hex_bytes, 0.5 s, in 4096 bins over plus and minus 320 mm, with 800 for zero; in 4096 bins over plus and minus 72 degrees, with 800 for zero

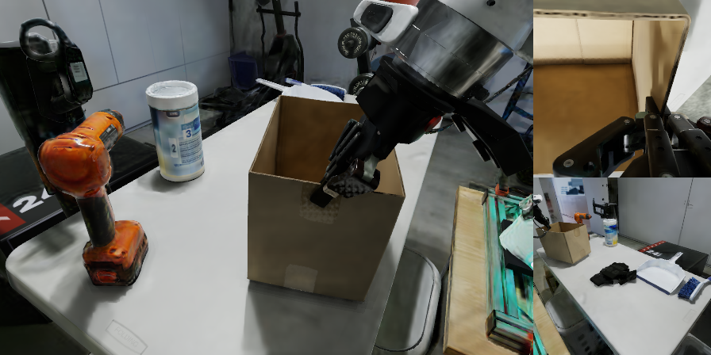R 75 227 304, -43 90 8, -19 0 -98, 5. Camera 434, 2 56 83, 100 -3 0

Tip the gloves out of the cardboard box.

80F80282C80480480086C
